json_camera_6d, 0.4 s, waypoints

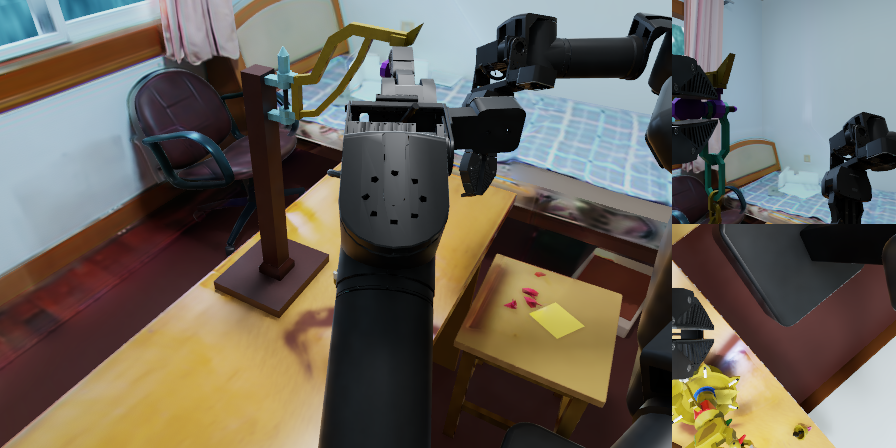R 261 -68 919, -15 99 6, -91 -11 -40, 8. L 82 -201 641, 5 -61 79, 0 79 61, 20. Camera 760, 0 -79 -61
{"right": {"position": [0.261, -0.068, 0.919], "rotation": [0.388, 0.114, -0.914, -0.909, -0.113, -0.400], "gripper": 0.008}, "left": {"position": [0.082, -0.201, 0.641], "rotation": [0.999, 0.032, -0.039, -0.001, 0.793, 0.609], "gripper": 0.020}}

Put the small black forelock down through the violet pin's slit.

{"right": {"position": [0.228, -0.158, 0.835], "rotation": [0.179, -0.207, -0.962, -0.943, -0.316, -0.107], "gripper": 0.000}, "left": {"position": [0.082, -0.200, 0.641], "rotation": [0.999, 0.031, -0.039, -0.001, 0.793, 0.610], "gripper": 0.017}}
